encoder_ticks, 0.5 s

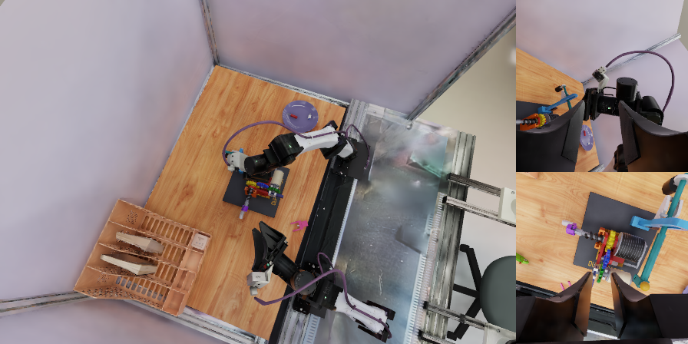R joints 45 125 153 -88 11 23, 333 3 269, 47 20 -86, 34 -94 -3, 26. L joints -6 41 63 -15 14 -63, 249 204 451, 93 -35 12, -26 -42 87, 41. Camera 214 303 1349, 10 -28 -95, -94 -34 0
2564,3475,3792,1042,2177,2313,26,1976,2517,2770,1882,2211,1336,41

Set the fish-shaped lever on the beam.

2630,3486,3660,1214,2172,2279,27,1976,2517,2770,1882,2211,1336,41
